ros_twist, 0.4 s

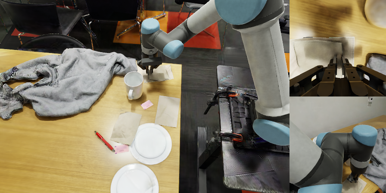R 538 -248 34, -1 0 -100, 97 24 -1, 9. Camera 482 434 878, 6 -52 -85, -99 -12 0

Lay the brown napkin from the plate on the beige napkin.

twist: {linear: {x: 0.000, y: 0.001, z: 0.002}, angular: {x: 0.00, y: 0.00, z: 0.00}}
gripper: {position: 0.000}
